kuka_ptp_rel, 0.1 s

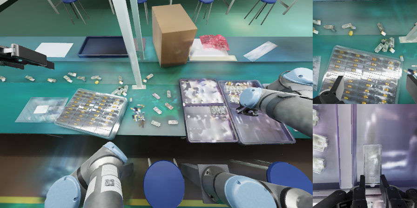R joints -102 -93 -129 -48 90 76, 378 -519 52, -1 0 -100, -100 -2 1, 22. L joints -45 -54 -111 -84 71 40, 374 374 408, 48 2 -88, 1 -100 -2, 88. Camera 125 0 640, 45 1 -89, 1 -100 0

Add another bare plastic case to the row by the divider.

R: PTP_REL {A1 2.25, A2 0.79, A3 -0.78, A4 -0.18, A5 -0.02, A6 -5.40}
R: GRIP(8.4)
